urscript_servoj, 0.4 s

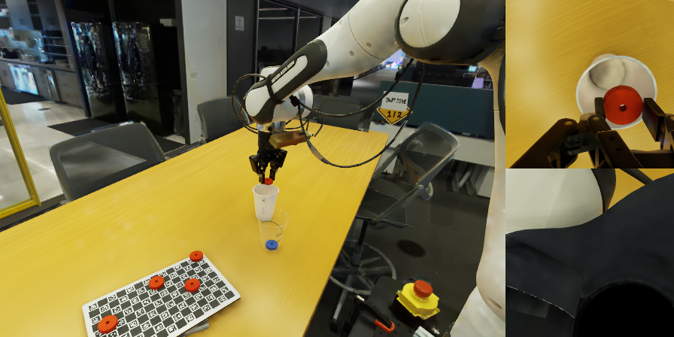R joints -15 20 -3 -108 1 128 -5, 599 -181 152, -1 0 -100, 21 98 0, 36. Camera 120 451 561, 59 -68 -43, -74 -67 4
servoj([-0.2536, 0.3440, -0.0440, -1.8887, 0.0169, 2.2402, -0.0939])
rq_move(145)

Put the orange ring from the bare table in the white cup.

servoj([-0.2554, 0.4152, -0.0427, -1.9073, 0.0213, 2.3363, -0.0963])
rq_move(255)
